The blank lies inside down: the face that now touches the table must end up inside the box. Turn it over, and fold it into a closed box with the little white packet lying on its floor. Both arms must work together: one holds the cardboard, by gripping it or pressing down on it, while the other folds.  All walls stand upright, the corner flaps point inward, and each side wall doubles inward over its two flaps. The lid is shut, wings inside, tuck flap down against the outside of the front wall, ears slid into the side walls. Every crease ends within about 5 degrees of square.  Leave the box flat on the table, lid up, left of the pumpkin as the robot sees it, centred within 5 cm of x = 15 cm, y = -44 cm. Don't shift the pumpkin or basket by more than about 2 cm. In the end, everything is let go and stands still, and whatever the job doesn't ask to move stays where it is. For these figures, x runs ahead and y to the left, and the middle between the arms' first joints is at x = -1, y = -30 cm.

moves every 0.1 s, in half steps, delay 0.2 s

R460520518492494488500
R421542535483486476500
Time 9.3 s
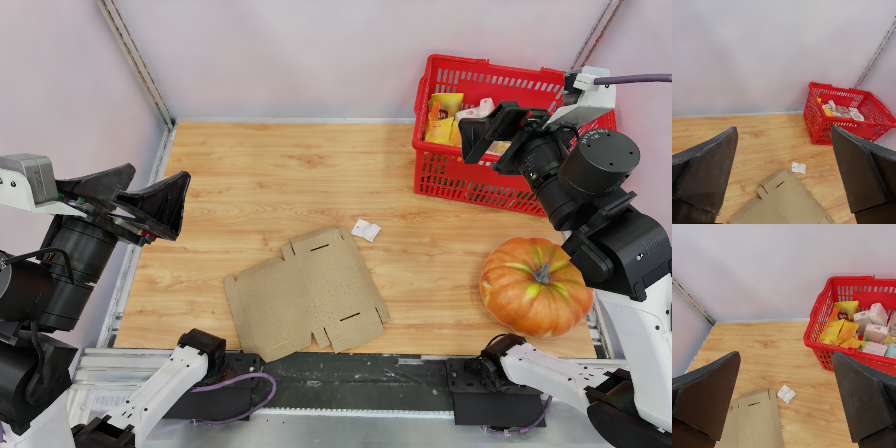C560 R555611359479505598594527519091 L442599329529482594591474467090

R384562539479480463500
R372576539478478453500
R379578518483480449493
R392568499489480449493
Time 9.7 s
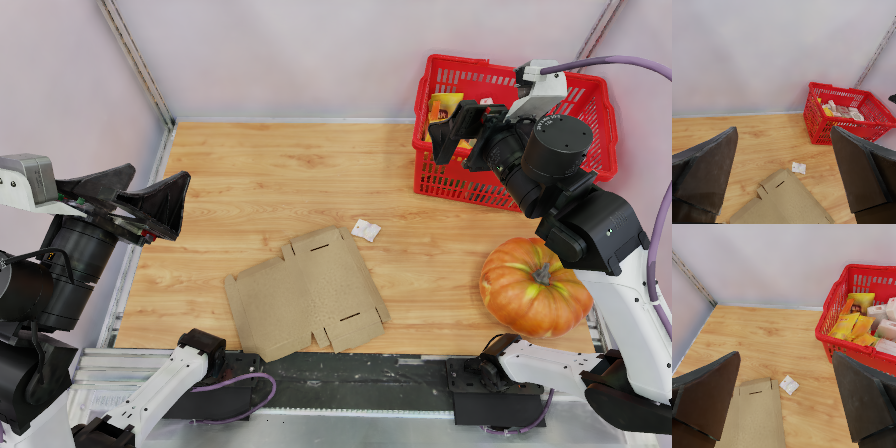C560 R537621365469520593595516528091 L442599329529482594591474467090

R404556478498480450493
R404558471502480451500
R406576460503478446500
R408586453504478444500
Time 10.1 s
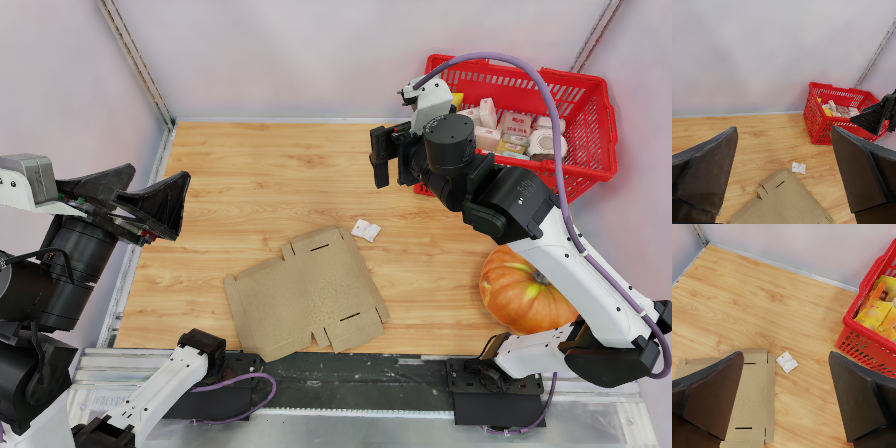C560 R517636363463536585591495542083 L442599329529482594591474467090

R418598443507476441494
R423610435509476440494
R433620428513474439494
R438618422516474440500
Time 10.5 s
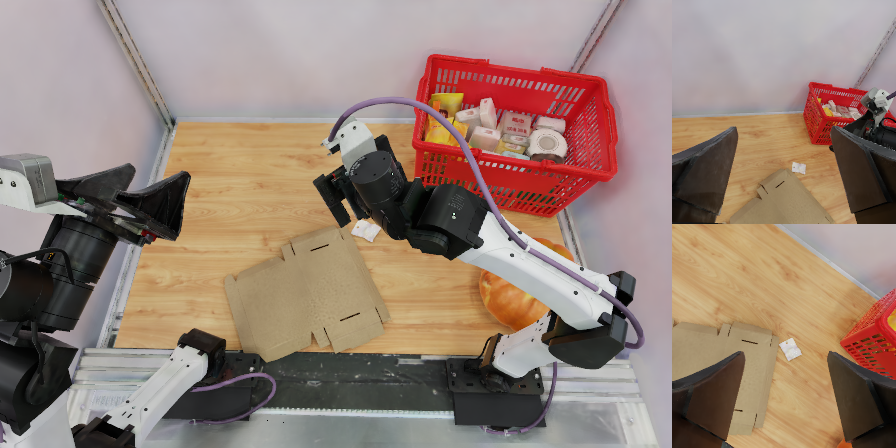C560 R500651353460547578578473556078 L442599329529482594591474467090

R447618417521472442500
R452616413526470445500
R463618409529468448494
R469618407531466449494
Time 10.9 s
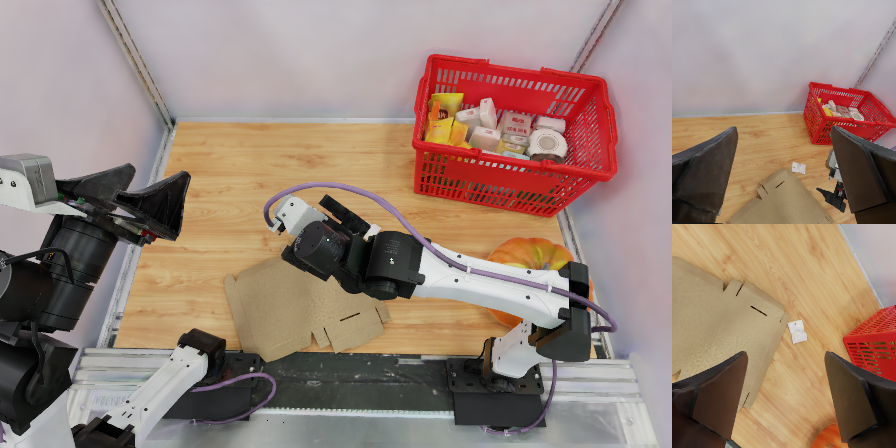C560 R490673337461557573553449568077 L442599329529482594591474467090

R479616406535466452494
R485616406539464453500
R496616406542464456500
R500614407545462457500
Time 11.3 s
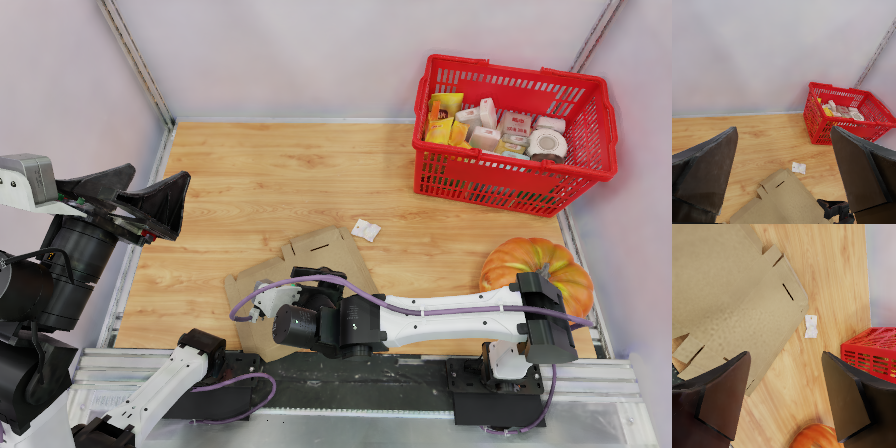C560 R486695320462560570521431570070 L442599329529482594591474467090

R510610410548462461495
R515606413549460462495
R513562445539474478500
R506518479527486491500
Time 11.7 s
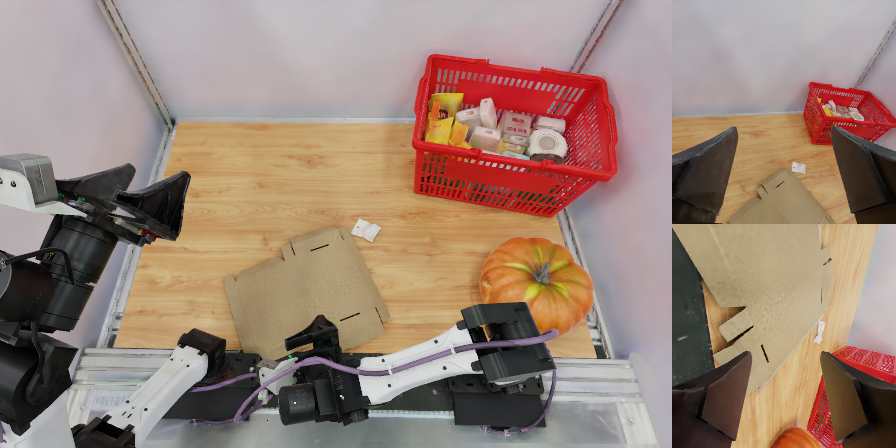C560 R488717303460558571486419557066 L442599329529482594591474467090

R496482506518498504500
R494470515515504508500
R499474515513504506500
R503476514512504504500
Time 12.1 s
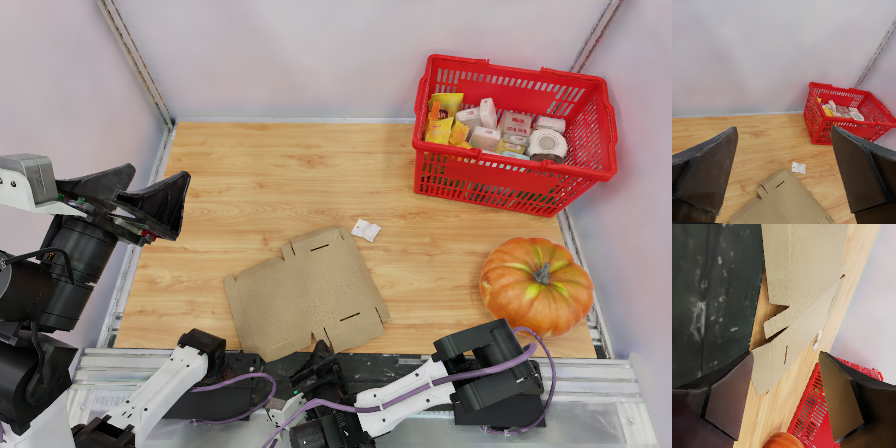C560 R489723298457555571477417550066 L442599329529482594591474467090

R502478512511504502500
R501482510507502502500
R502488506
R501492504
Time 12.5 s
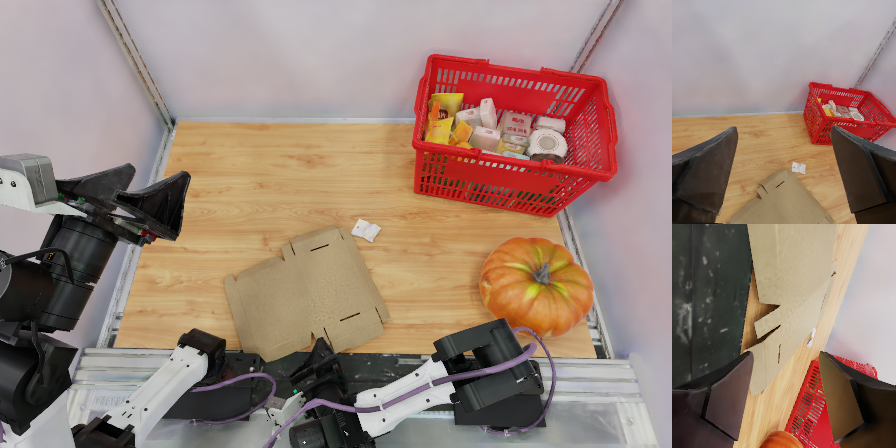C560 R489721299457551574479414546065 L442599329529482594591474467090

R500494500
R500496500
hold
hold
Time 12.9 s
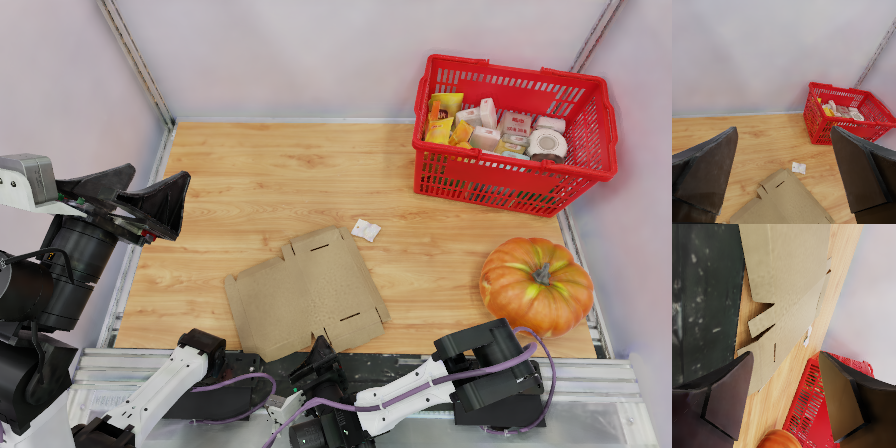C560 R489720300457550575479414546065 L442599329529482594591474467090

hold
R501504497
R501504497
R502504499
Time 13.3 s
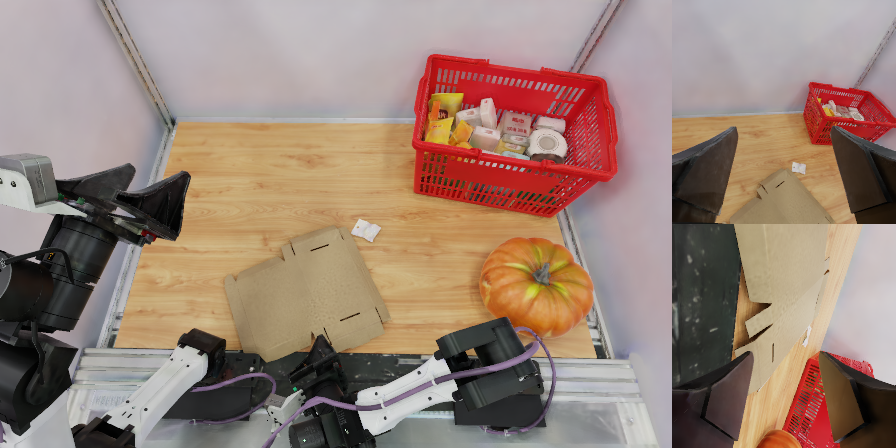C560 R489719300457550575479413546065 L442599329529482594591474467090

R502504499
R502504499
R500516506495502497494
R498530513488504496494
R498542520483504493490
R494552521478504491494
R492556515483502493494
R491558510487498494500
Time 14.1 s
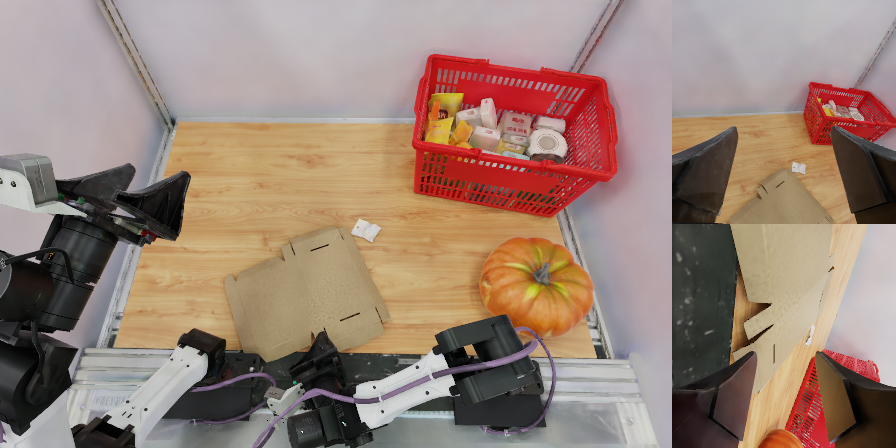C560 R489721303460554574480416550055 L442599329529482594591474467090

R490552501492496494500
R491550503494496494500
R489542506496496495500
R490538508
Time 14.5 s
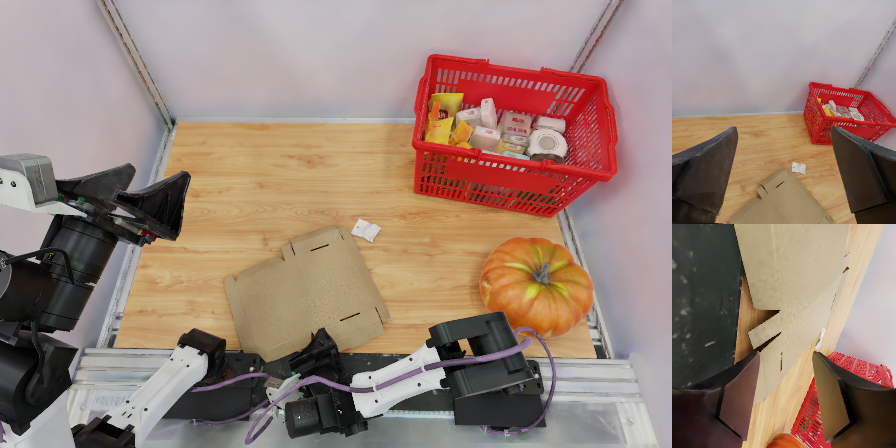C560 R488725305461557572479418554053 L442599329529482594591474467090

R491536510
R491534510
R492530507
R494530506
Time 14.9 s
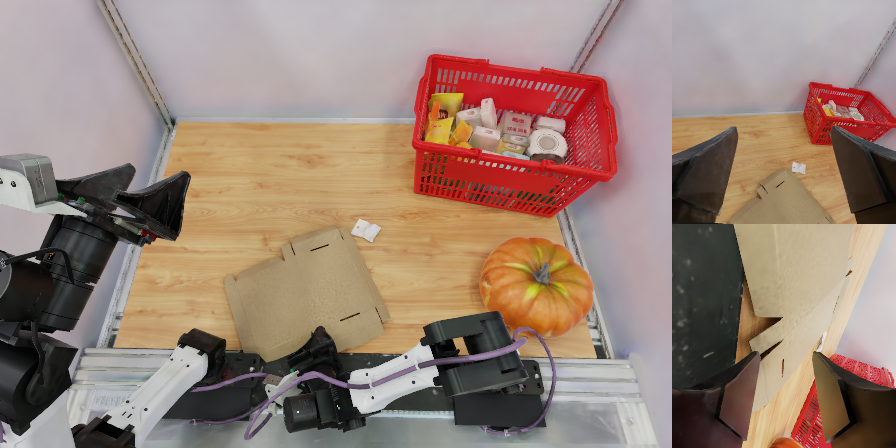C560 R487727308461557572479418554053 L442599329529482594591474467090

R494528506
R495528504
R494528502
R497528497
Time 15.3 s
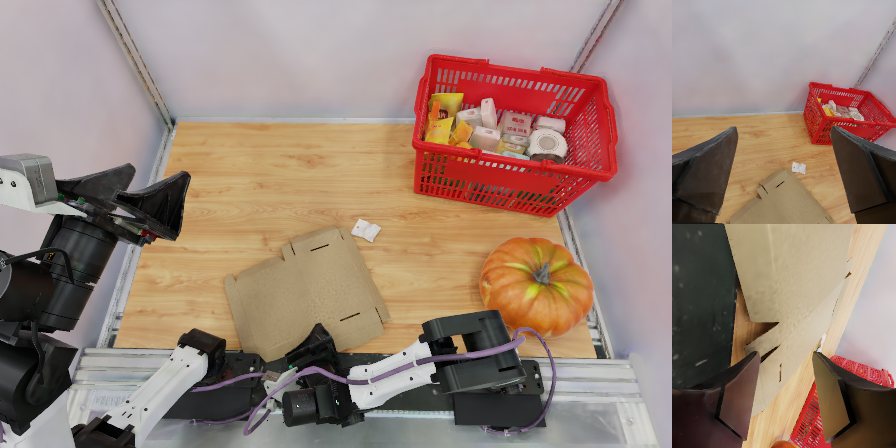C560 R486727309461557572479418554053 L442599329529482594591474467090

R496528495
R498528494
R498528494
R499524496
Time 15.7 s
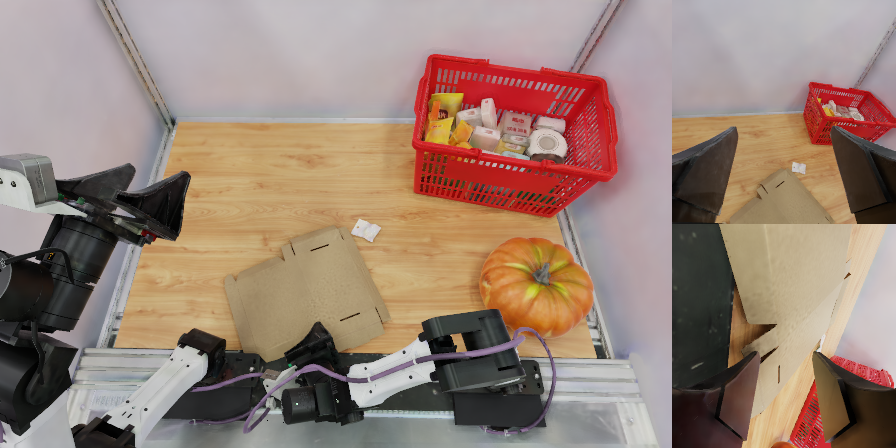C560 R486727309461557572479418554053 L442599329529482594591474467090

R499514496
R497504499
hold
hold
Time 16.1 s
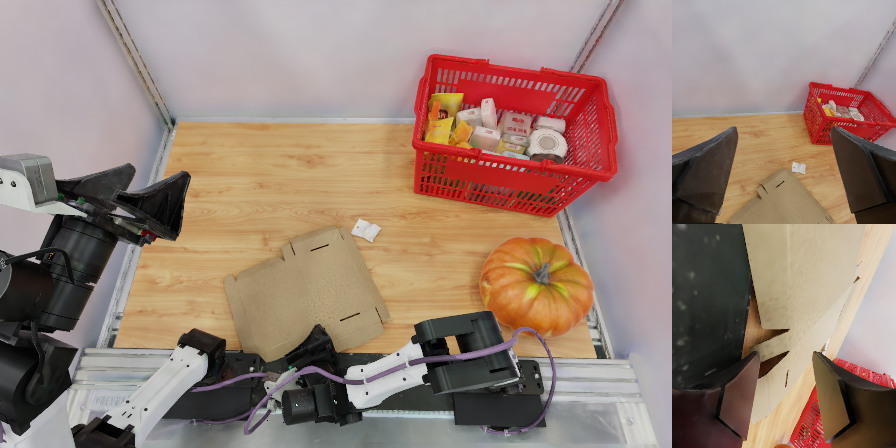C560 R486731309461559571477419555053 L442599329529482594591474467090

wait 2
R507494496
R511488490
R514490485
R518492485
R515490482
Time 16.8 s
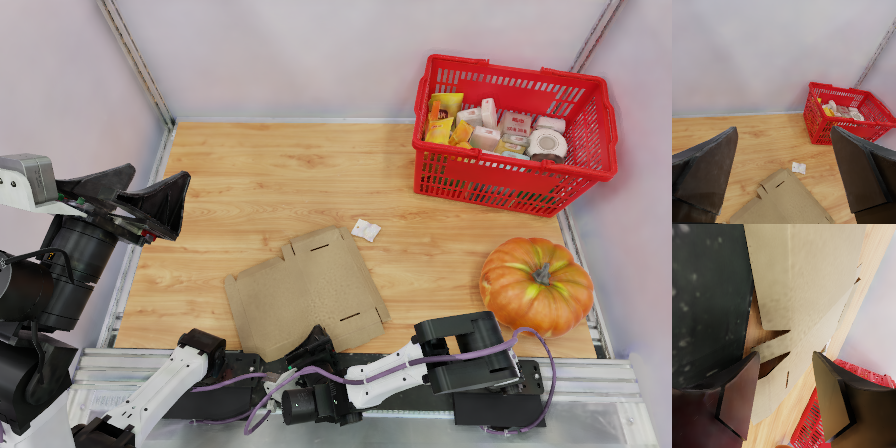C560 R486731309462559571476420555053 L442599329529482594591474467090

R512488485
R509488489
R508488491
R508488491
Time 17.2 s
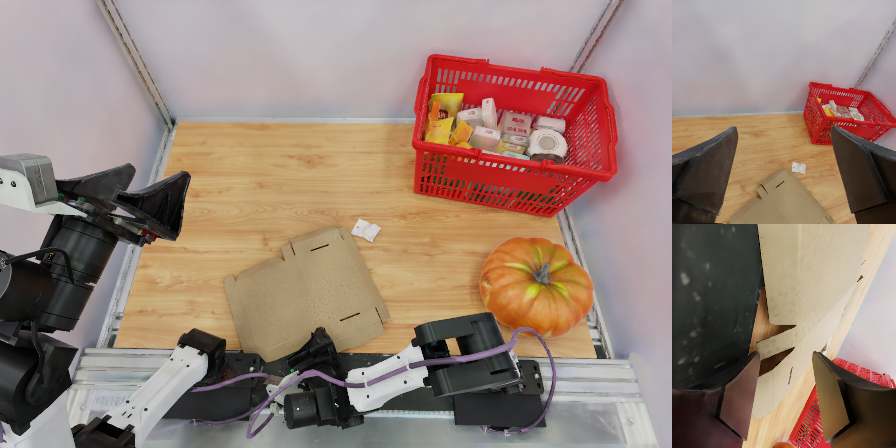C560 R487731308462560571475420554053 L442599329529482594591474467090

R508488491
R508488493
R505488496
R500488500
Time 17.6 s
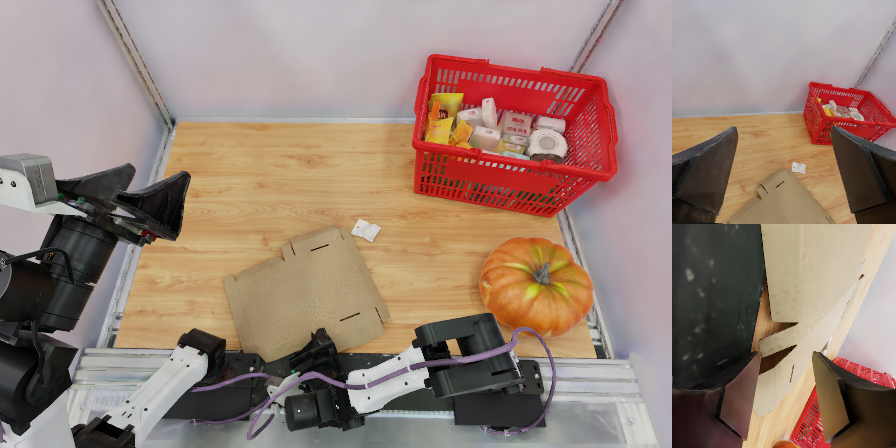C560 R488731307462560571476420555053 L442599329529482594591474467090

R496490501
R496494501
R496496501
R496496501
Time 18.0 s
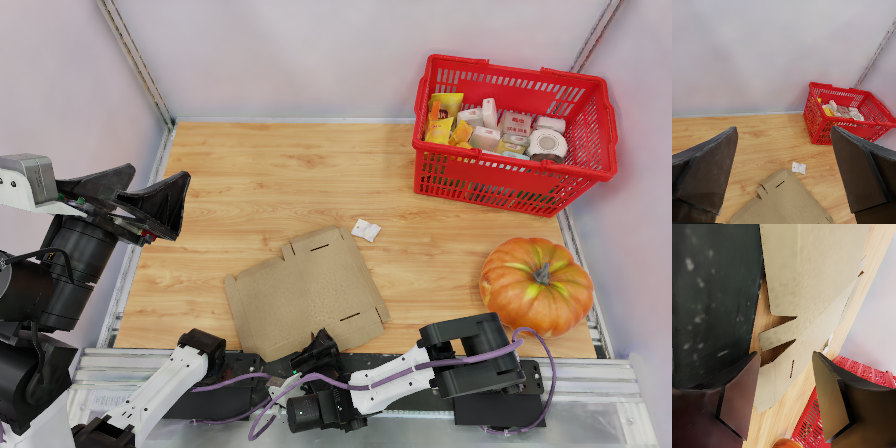C560 R489730307462560571477420555053 L442599329529482594591474467090

R496496501
R496496501
R496496501
R496498501
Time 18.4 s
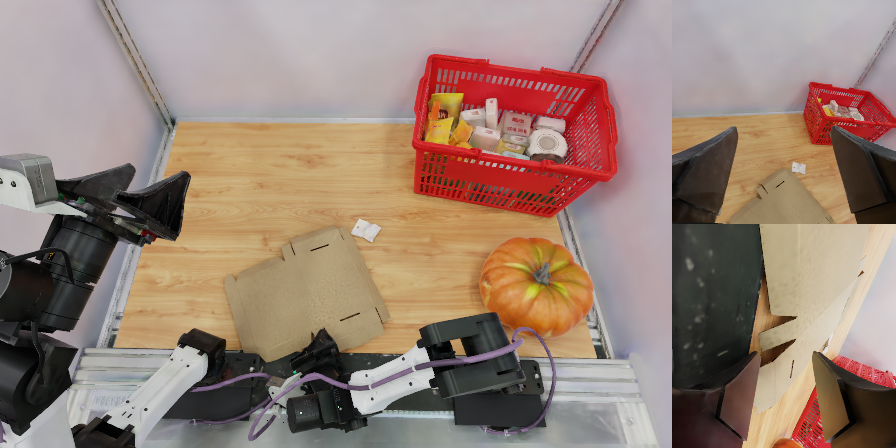C560 R489730307462560571477420555053 L442599329529482594591474467090

R496498501
R496498501
R496498501
R496498499
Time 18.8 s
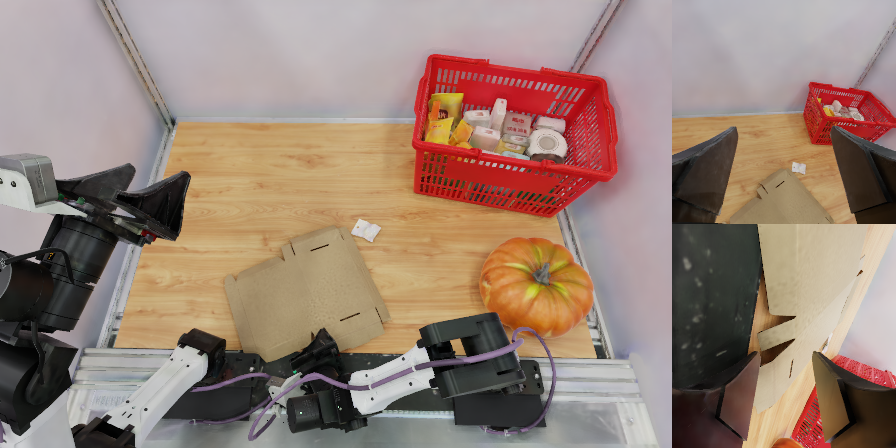C560 R489730307462559571477420555053 L442599329529482594591474467090

R492498503489500498504
R489496506477500493500
R487496506466500488509
R487496506459500484506
R494506506453498480507
R499518504448496477500
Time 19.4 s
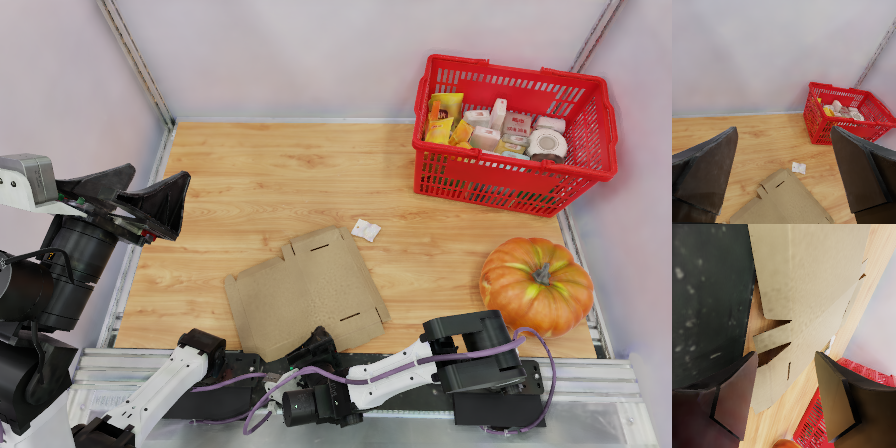C560 R486728308464566566477425562062 L442599329529482594591474467090

R505526503445494474506
R506526498445494474500
R506526492458494481500
R505530484470492485500
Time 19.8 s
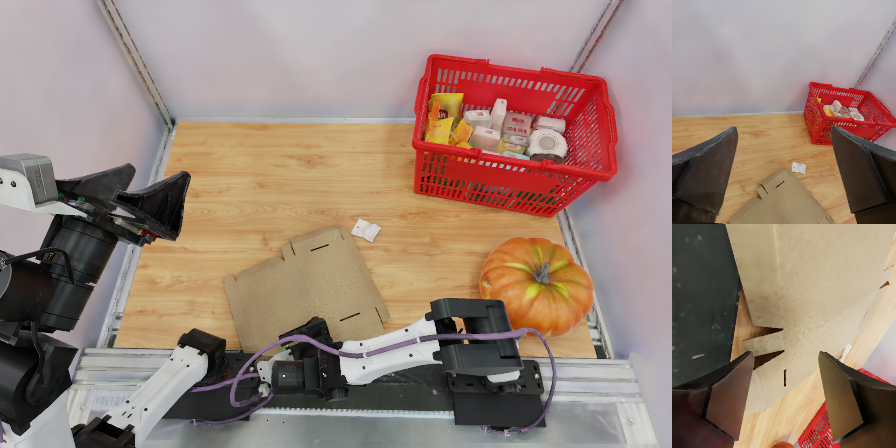C560 R485728311470580552473441576067 L442599329529482594591474467090

R510538480478492486500
R509540482484494489500
R508538487486496490500
R509536489489496491500
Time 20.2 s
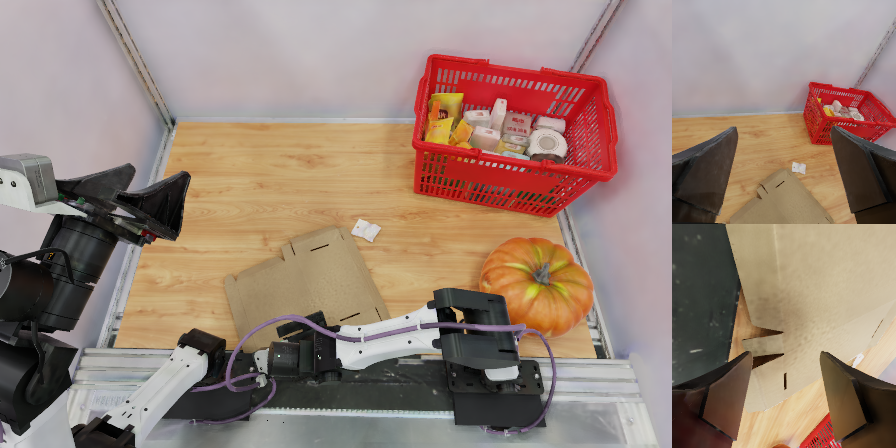C560 R485729311471585544471448580068 L442599329529482594591474467090

R509534490490498491500
R509534490490498491500
R509534490490498491500
R510534492490498491500
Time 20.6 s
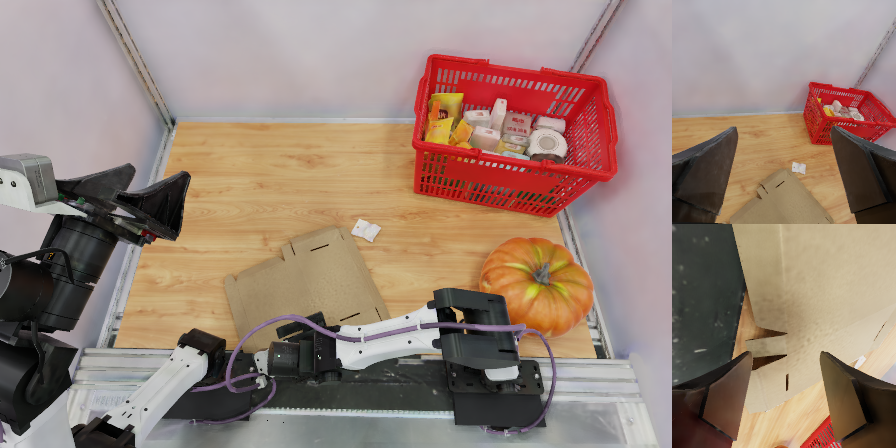C560 R485729311471585543470449581068 L442599329529482594591474467090

R510530492491498492500
R506520494494498494500
R505508496
R504506501
